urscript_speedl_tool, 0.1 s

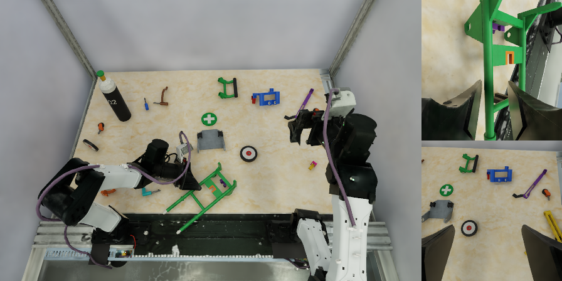R 249 618 405, -17 32 93, 98 11 14, 88. L -83 895 322, 90 44 1, 37 -73 -58, 35. Camera 946, -3 87 49, 100 4 0

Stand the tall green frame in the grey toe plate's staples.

speedl(in_tool([0.000, 0.000, 0.000, 0.00, 0.00, 0.00]), a=5) # right
rq_move(0) # right
speedl(in_tool([-0.010, 0.001, 0.024, 0.00, 0.00, 0.00]), a=5) # left
rq_move(156) # left
